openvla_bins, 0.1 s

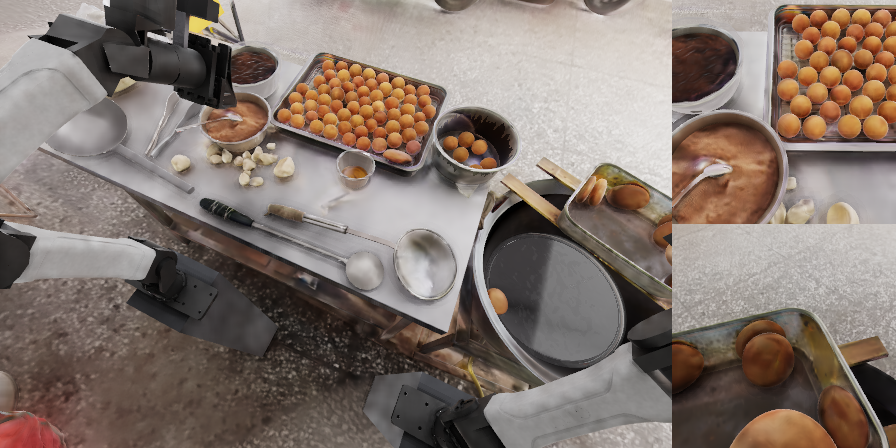R 721 61 619, 76 -12 64, 45 80 -38, 66. L -219 -239 594, 29 -31 90, 92 36 -18, 42. Camera 946, 0 -45 -89

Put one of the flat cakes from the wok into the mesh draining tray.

138 124 144 128 128 125 212 128 128 128 128 128 128 144
